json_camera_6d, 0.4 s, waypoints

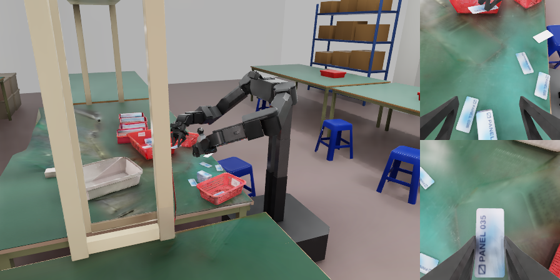R -206 29 1920, -24 93 -29, -90 -10 43, 34. L -52 69 1702, -40 39 83, 84 -20 50, 75. Camera 807, 0 -94 -34
{"right": {"position": [-0.206, 0.029, 1.920], "rotation": [-0.372, -0.364, -0.854, -0.895, -0.102, 0.433], "gripper": 0.034}, "left": {"position": [-0.052, 0.069, 1.702], "rotation": [-0.363, -0.899, 0.247, 0.843, -0.203, 0.499], "gripper": 0.075}}

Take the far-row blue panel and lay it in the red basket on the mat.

{"right": {"position": [-0.152, 0.035, 1.872], "rotation": [-0.130, -0.374, -0.918, -0.987, -0.042, 0.156], "gripper": 0.024}, "left": {"position": [-0.091, 0.050, 1.729], "rotation": [-0.174, -0.930, 0.324, 0.965, -0.095, 0.246], "gripper": 0.076}}
